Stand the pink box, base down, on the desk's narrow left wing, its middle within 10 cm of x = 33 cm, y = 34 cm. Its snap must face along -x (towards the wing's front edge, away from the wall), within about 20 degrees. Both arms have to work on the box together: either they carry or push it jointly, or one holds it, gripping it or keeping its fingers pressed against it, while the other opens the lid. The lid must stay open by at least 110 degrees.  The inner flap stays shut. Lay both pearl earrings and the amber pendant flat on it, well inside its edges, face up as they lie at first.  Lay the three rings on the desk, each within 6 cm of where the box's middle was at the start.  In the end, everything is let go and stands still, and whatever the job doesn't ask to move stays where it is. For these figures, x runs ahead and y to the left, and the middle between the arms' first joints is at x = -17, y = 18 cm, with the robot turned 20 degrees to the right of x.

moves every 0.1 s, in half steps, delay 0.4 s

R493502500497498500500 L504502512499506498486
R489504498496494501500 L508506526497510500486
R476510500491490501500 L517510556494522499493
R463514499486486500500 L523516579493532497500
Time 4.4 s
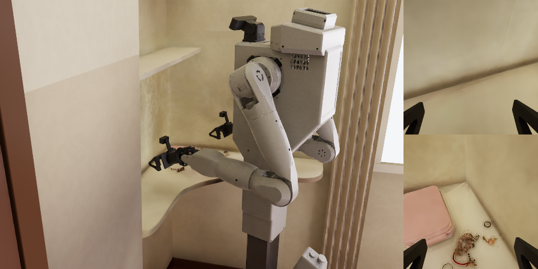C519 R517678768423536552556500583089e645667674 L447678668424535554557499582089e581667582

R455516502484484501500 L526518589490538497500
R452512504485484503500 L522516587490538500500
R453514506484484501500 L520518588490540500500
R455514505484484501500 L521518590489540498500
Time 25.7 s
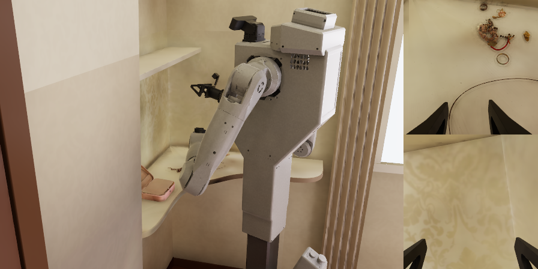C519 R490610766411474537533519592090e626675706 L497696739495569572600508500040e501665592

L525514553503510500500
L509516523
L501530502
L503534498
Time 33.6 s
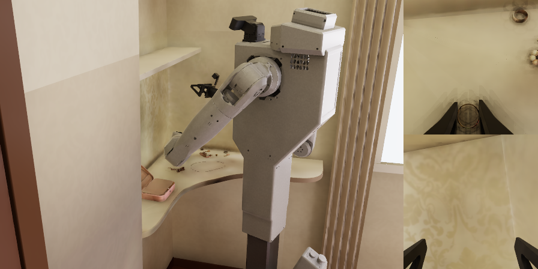C519 R490610766411474537533519592090e626675706 L477715771512570571596509475021e482653627

L501500502500500500521
L503500500500500500521
L503500500500500500514
hold
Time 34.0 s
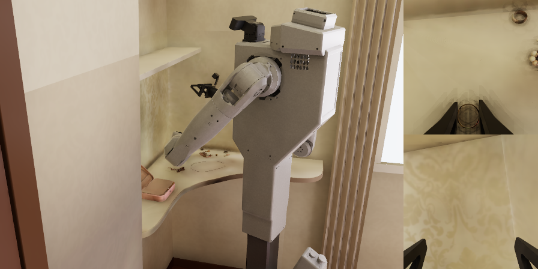C519 R490610766411474537533519592090e626675706 L477715771512570571596509475021e482653627

hold
hold
hold
L500494500
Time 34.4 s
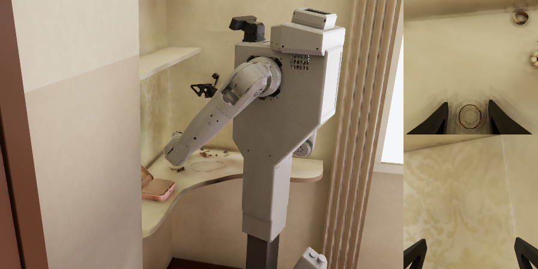C519 R490610766411474537533519592090e626675706 L477714771512570571596509475041e482653627

L500490500
L500470500
L502450499
L541444510504502499500
L575448521506504498500
L612464524506506498500
L639474527507508495500
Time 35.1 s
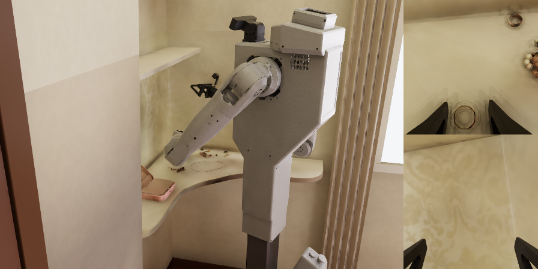C519 R490610766411474537533519592090e626675706 L479712772512570570596509474041e482653627

L649480528507510495500
L640478529506508498500e562534525
L625480529506506498500e562532525
L623484529508504497500
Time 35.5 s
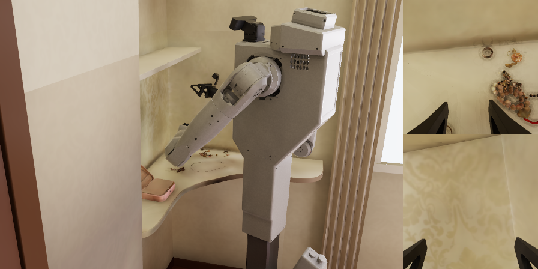C519 R490610766411474537533519592090e626675706 L492702775514568572596510472041e484654628

L597498520
L575506513
L551518511
L540524511
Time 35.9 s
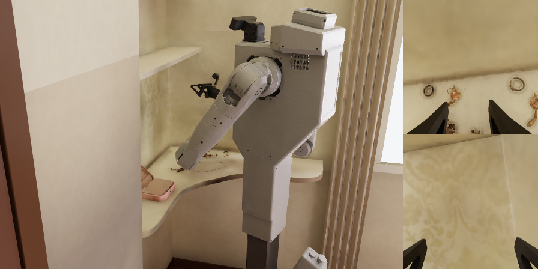C519 R490610766411474537533519592090e626675706 L516699780518565574594511468041e494660632

L521536505
L511538502
L498534501
L493532500
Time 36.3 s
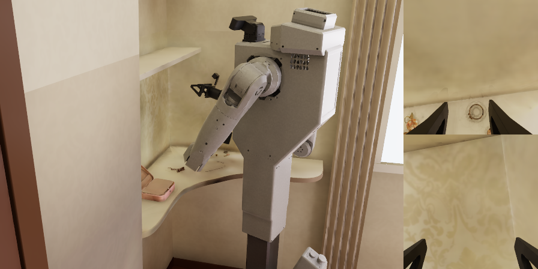C519 R490610766411474537533519592090e626675706 L535698784521562575594509466041e503663637

L492526499
L494518499
L497510500
hold
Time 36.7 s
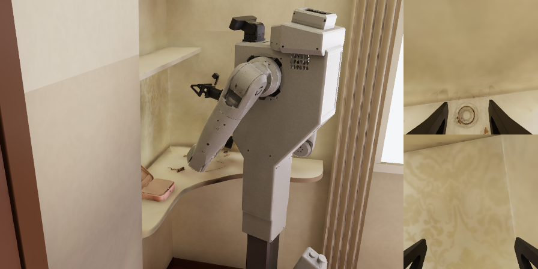C519 R490610766411474537533519592090e626675706 L538706785521563575594509466041e506664638

hold
L496502498
L496502498
hold
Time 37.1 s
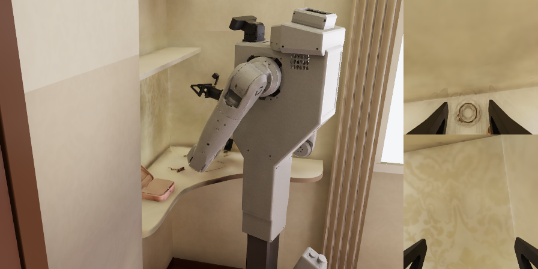C519 R490610766411474537533519592090e626675706 L537709785520563575594509467041e506664637

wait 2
L500504500
L498510501500502500500
L498518501
L497522500
L498520501
L501514502
L503510500
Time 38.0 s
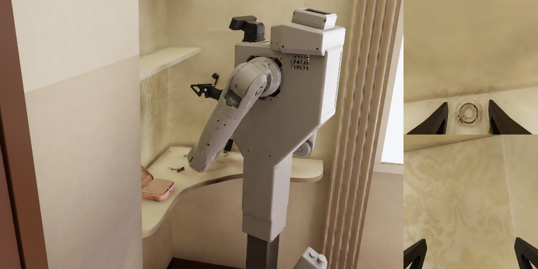C519 R490610766411474537533519592090e626675706 L537710785520563575594510467041e507665637

L503508500
L503506500
L503502500
hold
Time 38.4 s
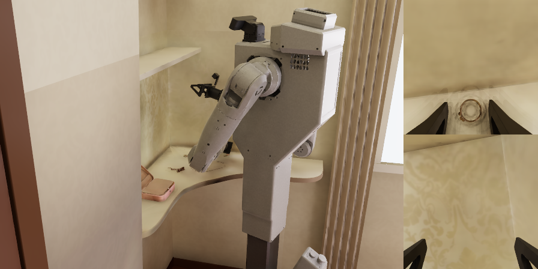C519 R490610766411474537533519592090e626675706 L536714785520563575594510467041e507665638

hold
L502504499
L502506499
L502506499
L502506499
L502506499
L500506497
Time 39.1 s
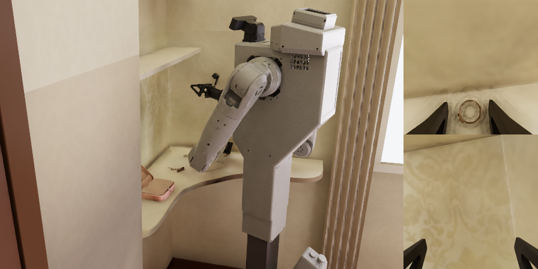C519 R490610766411474537533519592090e626675706 L536714785520563575594510467041e507665638

L500504497
L500504497
L500504497
L500504497
L500504497
hold
L502502499498500501495
L502502499498500501495
L499500498500500500490
L497502500500500500490
L496500501500500500490
